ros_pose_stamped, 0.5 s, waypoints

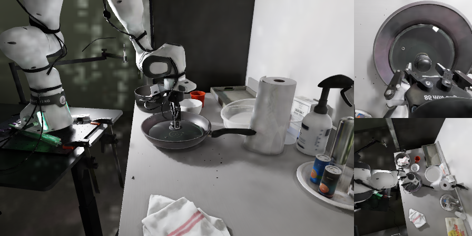R 495 133 58, 0 0 -100, -32 95 0, 80. Camera 671 -777 503, -17 90 -41, 98 18 -1
pose: {position: {x: 0.4946, y: 0.1334, z: 0.0582}, orientation: {x: -0.163, y: 0.987, z: 0.000, w: 0.002}}
gripper: {position: 0.0800}

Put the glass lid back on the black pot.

pose: {position: {x: 0.4944, y: 0.1335, z: 0.0578}, orientation: {x: -0.160, y: 0.987, z: -0.003, w: -0.002}}
gripper: {position: 0.0261}
